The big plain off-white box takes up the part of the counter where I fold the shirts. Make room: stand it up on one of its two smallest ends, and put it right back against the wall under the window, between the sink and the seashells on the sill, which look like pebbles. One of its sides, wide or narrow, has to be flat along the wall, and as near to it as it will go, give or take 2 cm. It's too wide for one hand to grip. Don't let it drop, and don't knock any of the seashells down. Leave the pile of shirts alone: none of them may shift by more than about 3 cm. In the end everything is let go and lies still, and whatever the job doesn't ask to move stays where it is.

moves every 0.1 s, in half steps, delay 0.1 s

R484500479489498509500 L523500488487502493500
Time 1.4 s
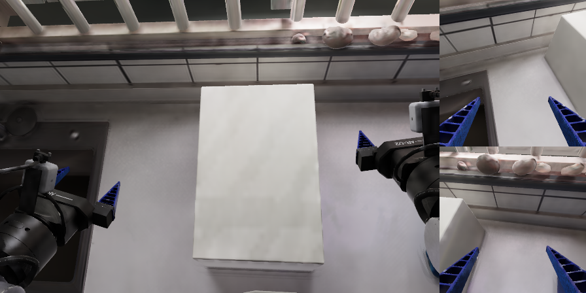C568 R554671323490559580599502511104e561666219 L420672306525558578595501469103e395644191

R468502457477494516500 L546500474475504486500
R463492453474492519500e538488539 L555494471471506487500
R463492453474494519500e548484540 L551492471471504487500
R468490455475494516500 L554492473471504487500
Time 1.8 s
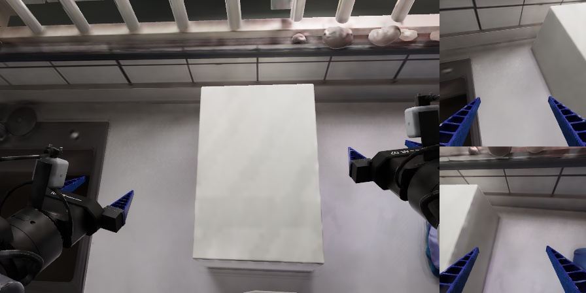C568 R546672313478571567597518514104e567664224 L430672300533570563594484469103e390642199

R463492453475492516500 L555494471470506485500
R465490453473494517500e601458523 L555492471470506485500
R467496451473492517500e586458520 L551494471471504487500
R465496453473492517500 L551494471471504487500
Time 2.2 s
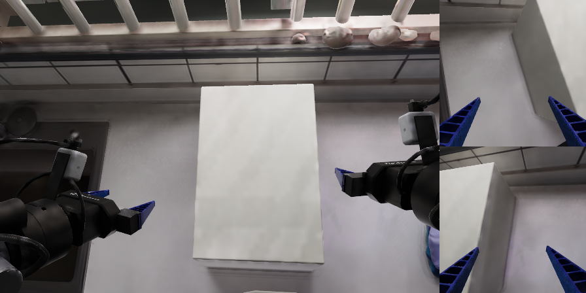C568 R538670302464579550593534514104e579658230 L442671294543578546590467472103e385640210

R463498451473494517500 L551496471468504485500
R463498453474494519500e529480509 L551498471468504485500
R465500451472492519500e527482505 L551500471470506485500
R465504453474492519500 L551502471470506485500
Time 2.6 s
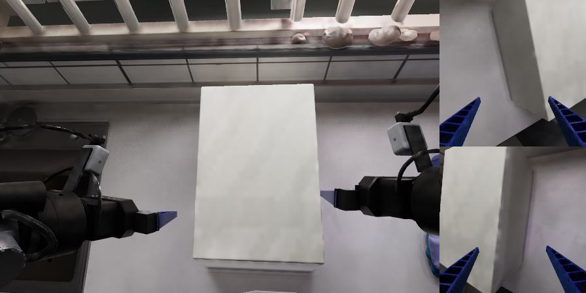C568 R530670291451581531587549509104e586654232 L453670287554580526584451478103e384638221

R463504453474494519500 L551504469468504485500
R479504470483498510500e522486496 L529504483481502492500
R482506476487498509500e533480493 L525506486485502493500
R479510468483494512500 L532508481481502492500
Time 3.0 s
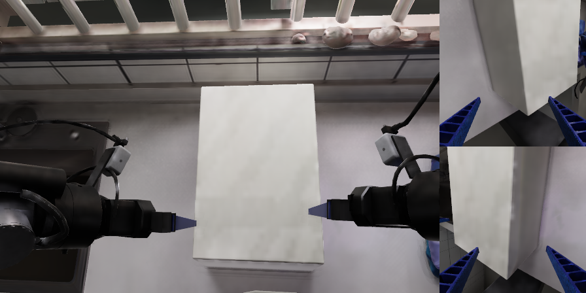C568 R524670284442579519581559505104e589652231 L460671283560579512580441485103e385639228

R479510468481496512500 L534508479479502490500e502498520
R486506483488498505500e524484496 L517504488487502495500e497492510
R489506487492498505500e534476495 L511506493492500497500
R491508485492498505500 L515506491489500495500
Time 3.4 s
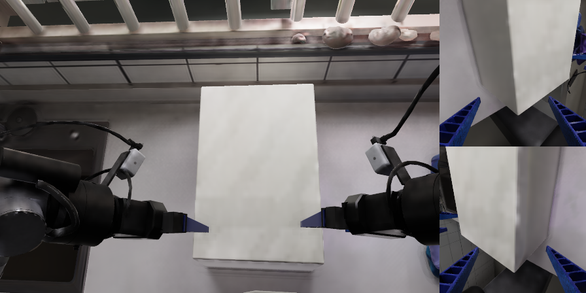C568 R521672279437577510577564501104e592650230 L465672280564577503577436490103e386639230

R490508483490498505500 L517506490489502495500
R491506487492498505500e524480498 L513506493492502497500
R493506491492498505500e532472497 L509506493494500497500
R497508490494498503500 L507504493494500497500
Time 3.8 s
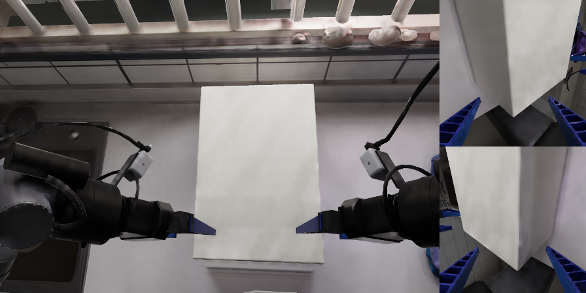C568 R519673277434575505575566498104e596648229 L468673278566575499575434494103e387641232

R493504493496498502500 L509504493494500497500
R493504491494500505500 L510504495494500497500
R493504491494500505500e516486498 L510504495494500497500e499494506
R495502494e516484500 L504502498e494492505
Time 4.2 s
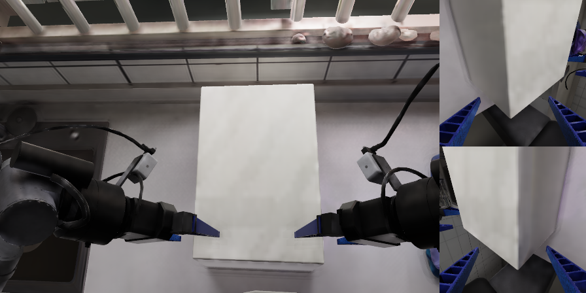C568 R518674275432573502573568497104e597646229 L470673277568573495573432496103e388641232

hold
hold
hold
R484502500 L520502496
R468504499 L538506494
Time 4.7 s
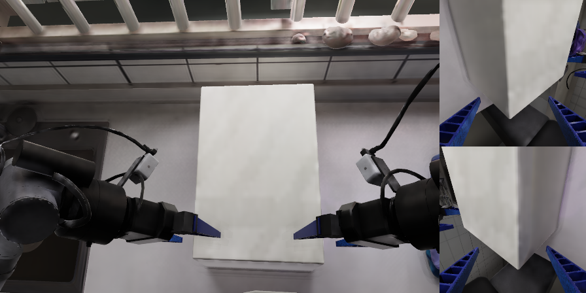C568 R517674275432573502573568496104e598645229 L471674277568573495573432497103e388641233

R462500500 L542500494
R464494499 L536494497
R472484503 L520484500
R476474504504498502500e500488526 L508476503504502500500
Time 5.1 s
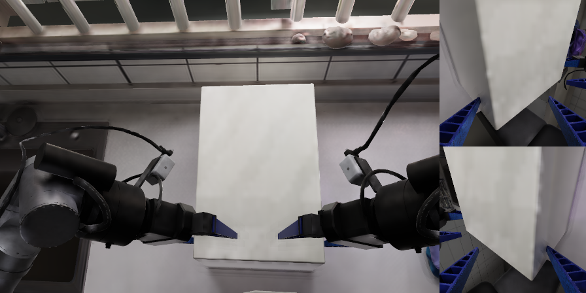C568 R511674275433575502574567495104e596646233 L477674277567574495574433497104e390642236

R471454507506498503500e501482532 L500454504506502497500
R467438509509500505500 L494438505506500495500
R459424512511500505500 L487424507507500493500
R453416513511500505500 L479416508509500493500
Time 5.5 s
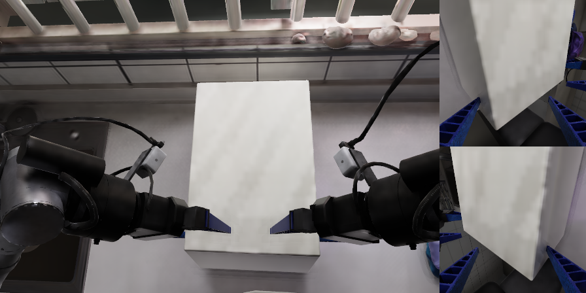C568 R507665277434575505575566497104e595642241 L473664278567575498574433496104e387638238

R447414511513498505500 L471416511512500495500
R443416512513498505500 L469418511512500495500
R441420512513498505500e475454571 L465422513512500495500
R437420514513498505500e472446569 L462424518512498495500e469446491
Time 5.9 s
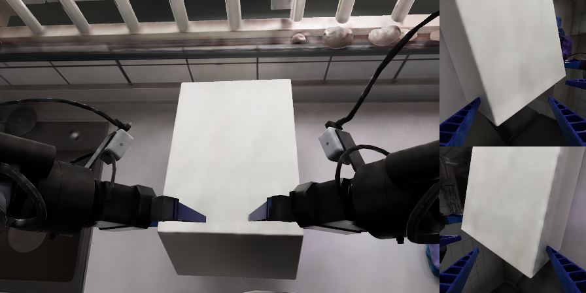C568 R499650280435575511575566500104e590635254 L464650281567574504574434491104e383630238

R435424516513500507500 L458426520512498495500e469442487
R434426520513502507500 L456428524512496495500
R434430526515502505500 L457432530511496493500
R435432532516502504500 L457434536513496493500
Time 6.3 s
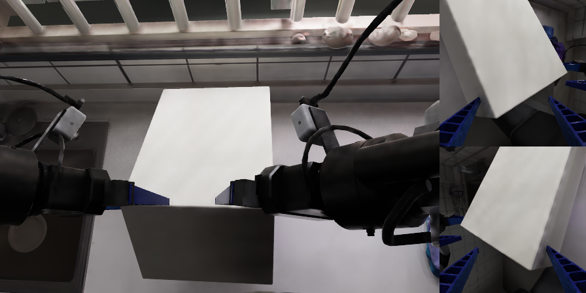C568 R488637285435574519575566504104e583625267 L453637286567573511574434488104e378620236

R438436542516504504500e460442544 L460438544518494494500e483456488
R440440548519504506500e463442536 L465442550520494494500e483454488
R455452557519504506500 L479454556515494493500
R469464551515504505500 L495468555513494493500
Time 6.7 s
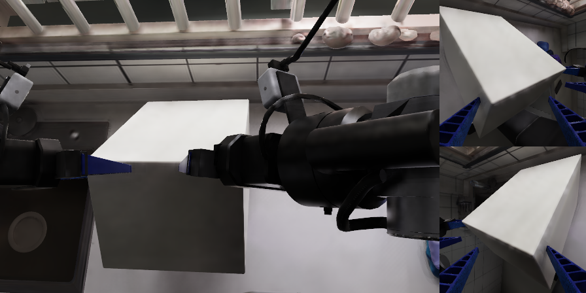C568 R479628295436570530576565509104e576616274 L444627296567570523574435484104e376614236

R476472544513502505500 L503474548513496493500
R480478520509498505500 L506482524508500495500
R483484516505498508500 L512490519506500495500e498486502
R484488522507500507500 L512492525506500495500e498488504
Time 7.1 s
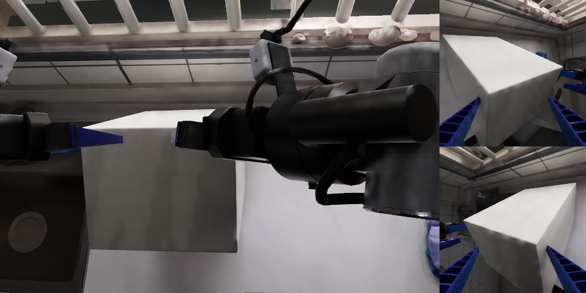C568 R478626302437569536576564511104e574614275 L444625304567568529574435481104e376612238

R484490524505500508500 L512494523506500495500
R485490515505498506500 L514494517504502496500
R485490509503498506500 L515494513504502496500
R485492507503498506500 L515494509
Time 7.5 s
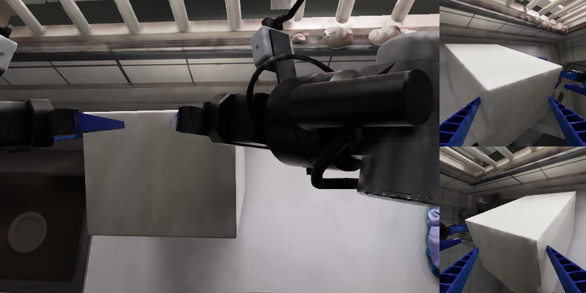C568 R478625307437567539576564511104e574614275 L444625309567567532574436481104e376611239

R484492506503498506500 L515496507
R484492504503496506500 L515496505501502494500
R484492504503496506500 L515496505501502494500
R484492504503498506500 L515496505
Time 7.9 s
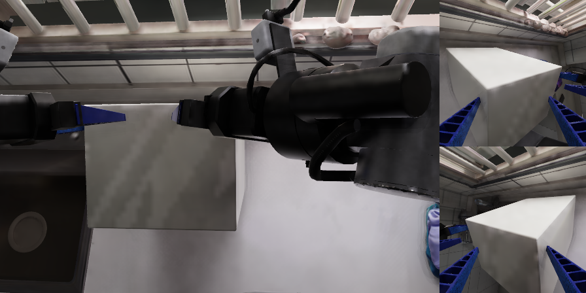C568 R478625310437567540576564512104e574614275 L444625311567566533574435480104e376611240

R484492500 L514496503
R484492496500496504500 L514496497
R483492494500496504500 L514496495
R483492492501496506500 L513496493
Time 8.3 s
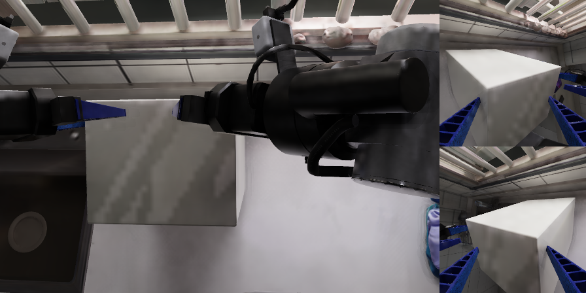C568 R478626311437567541576564512104e574614275 L444625312567566533573435480104e377611240

R483492492501496506500 L513496493
R483492492501496506500 L513496493
R483492492500496504500 L513496493
R483492492500496504500 L513496493
R483492492501496506500 L513496493
R483492492501496506500 L515496493
R483492492501496506500 L515496493
R483492490500496504500 L513496493
R483492490500496504500 L513496493
R485490513505496506500 L515494515504502496500
R485488536507498505500 L518494538508500495500
R487494555509502507500 L517498557510498495500
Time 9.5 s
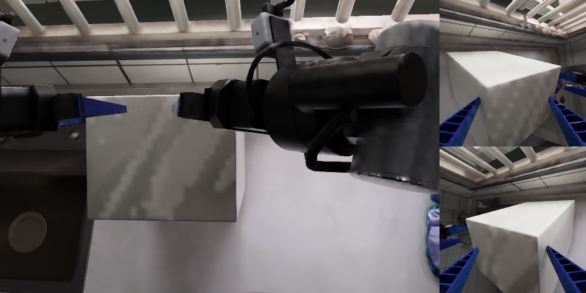C568 R479626315438566542576564513104e574615275 L444625316567565536574436479104e377611242

R488498563511502507500 L518502565511498493500
R487498549509500507500 L517500553509500493500
R487498549509500505500 L517500551507500493500
R486500560509500505500 L518502561508498495500
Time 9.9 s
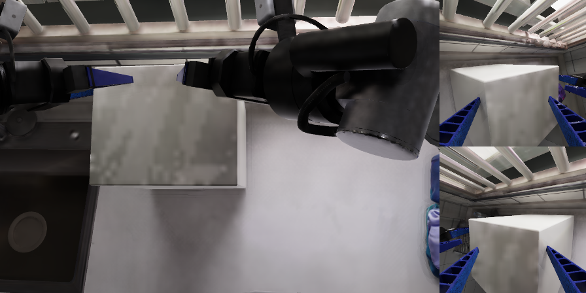C568 R479628328438562548576563515104e573616275 L445627329567562541573436477104e380612248

R487498551507500505500 L517500555508498495500
R487496551509502505500e480514502 L517498555507500493500
R487498553511502505500e476514502 L517500557507500493500
R487498549507500507500 L517500553507498493500
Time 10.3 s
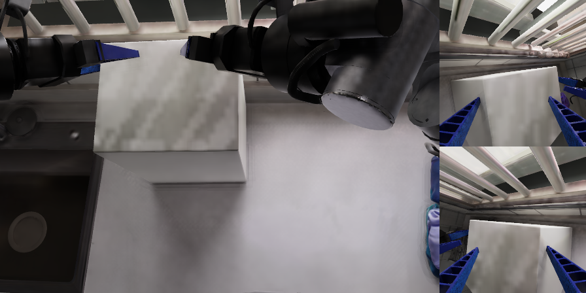C568 R480630340440559553576562517104e570617275 L445629342566559546573437476104e384614254

R486494525505498508500 L517496527506500495500
R486494519503498506500 L516496521
R486496521504498504500 L516498525504504496500
R486496519 L516500523504502496500
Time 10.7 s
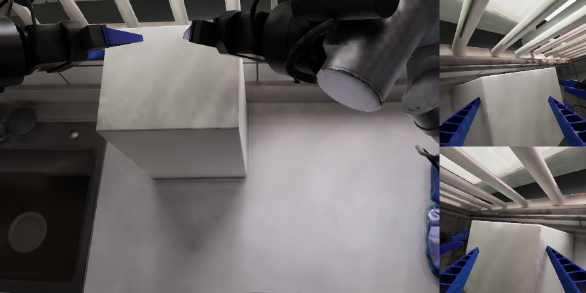C568 R480631347440558555576563517104e569618276 L446631348566557548573437475104e387615258

R483496514504498504500 L514500519
R485494511505498506500 L515498515
R485492507503498506500 L515496511
R484492506 L515496507504502496500
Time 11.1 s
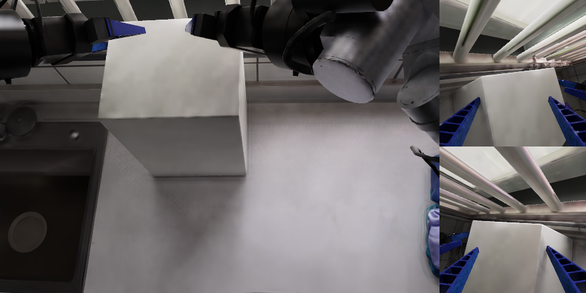C568 R480633350440557556576563517104e568618276 L446632352566557549573437475104e389616260

R484492506 L515496507
R484492506502496504500 L515496507
R484492504504496504500 L515494507
R484492502 L515496505
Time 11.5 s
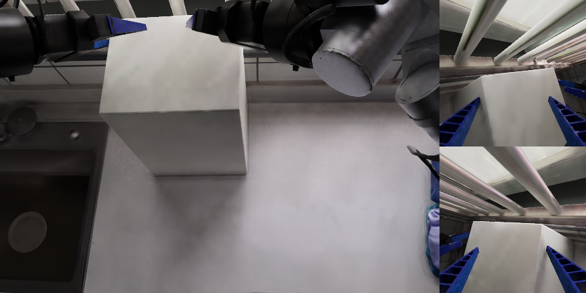C568 R481633353440556556576563518104e567618276 L446632354566556550573437475104e390616261

R484492498 L514496501
R484492496 L516494498
R485492495 L516494496
R485492493 L516494496
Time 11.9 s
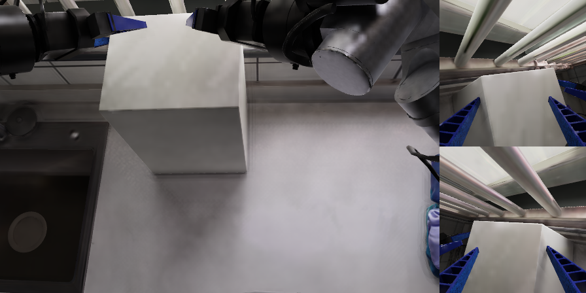C568 R481633353440556557576563518104e567619276 L446632354566556550573437475104e391616262

R483492494 L516494494
R483492494 L516494494
R485492493 L516494494
R485492493 L516494494
R503492492 L498494496
R521492492 L480494498
R545486492 L452488499
R565484490 L431484497
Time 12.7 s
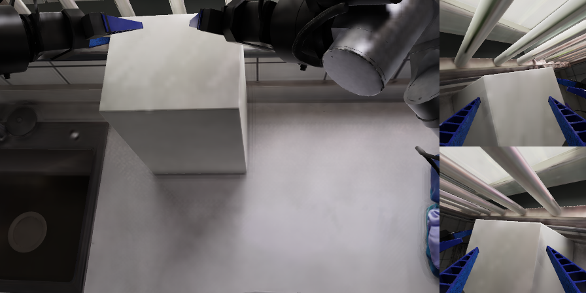C568 R485632352438555556574564520104e571619275 L442632354568555549572436473104e390615261

R547488491 L450486499
R538480482 L456480486
R543472468 L453470472
R547466467 L447470473
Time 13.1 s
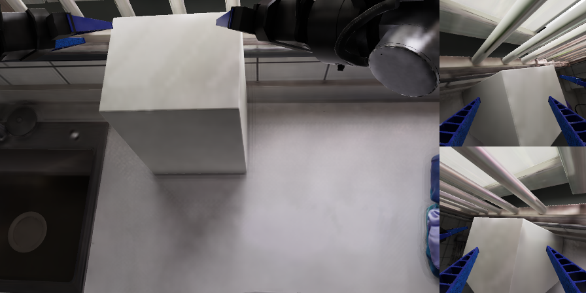C568 R495627348438555556574564520104e578618272 L431627351568555549572436473104e388612259

R528482479 L468484483
R516484478 L480486480
R511484471 L485484473
R511482473e507506493 L485484473
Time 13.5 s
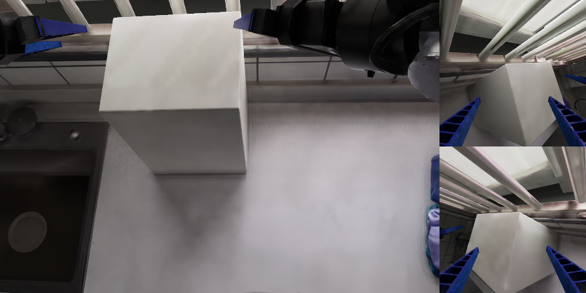C568 R499623342438555556574564520104e583618270 L426623346567555549572436473104e384610256

R510488477e504506496 L490488477
R506488483 L492490483
R505490485 L495492486
R505492489 L495494486
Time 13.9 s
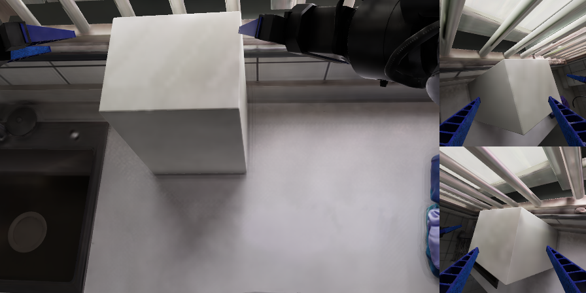C568 R501621339438555556574564520104e585618269 L424621343567555549572436473104e382609253

R505494489 L495494488
R505496491 L495494490
R503496492 L497494490
R505494491 L497496490
